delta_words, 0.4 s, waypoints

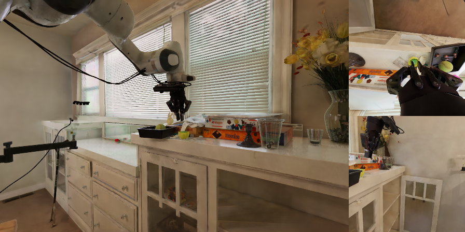R 28 41 835, 10 97 21, -82 -4 57, 20. Camera 152, 0 4 100, 100 1 0

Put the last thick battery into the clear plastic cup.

R left 148 down 18 away 95 tipnear 4 ccw 9 tipleft 7
